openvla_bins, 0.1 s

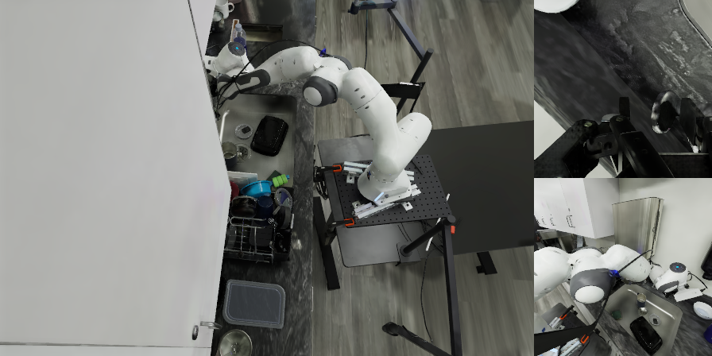R -284 -413 1605, -49 25 84, 53 84 6, 45. Camera 1489, 0 -45 -89

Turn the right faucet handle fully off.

126 128 128 128 128 128 129
